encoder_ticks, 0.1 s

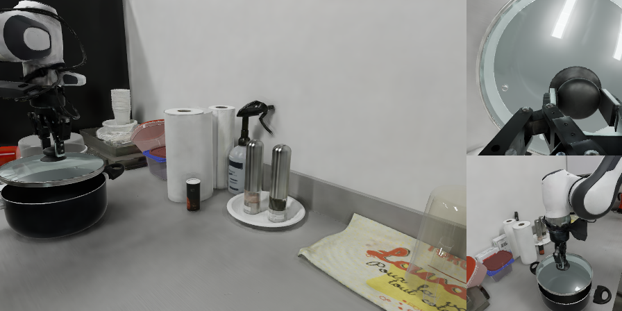R joints 17 23 12 -125 -8 145 18, 476 279 196, -4 0 -100, -31 95 1, 47. Camera 248 -587 441, 68 67 -30, 71 -71 3
2245,2305,2186,621,1954,3703,2252,47

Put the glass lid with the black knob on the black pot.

2243,2306,2187,619,1953,3707,2251,7
